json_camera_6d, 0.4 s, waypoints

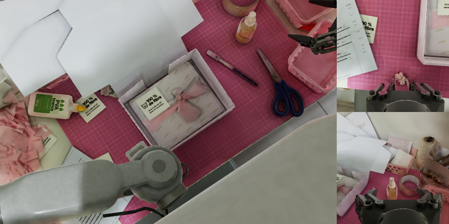R 275 -194 928, -67 -29 69, 54 -83 17, 89. L -15 170 1038, 0 21 98, 77 -62 13, 27. Camera 1068, 0 -21 -98
{"right": {"position": [0.275, -0.194, 0.928], "rotation": [-0.520, -0.483, -0.704, 0.535, -0.827, 0.172], "gripper": 0.089}, "left": {"position": [-0.015, 0.170, 1.038], "rotation": [-0.633, -0.757, 0.161, 0.774, -0.619, 0.134], "gripper": 0.027}}

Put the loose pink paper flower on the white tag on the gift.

{"right": {"position": [0.275, -0.194, 0.928], "rotation": [-0.520, -0.483, -0.704, 0.535, -0.827, 0.172], "gripper": 0.089}, "left": {"position": [-0.016, 0.136, 0.971], "rotation": [-0.634, -0.756, 0.159, 0.773, -0.621, 0.131], "gripper": 0.020}}
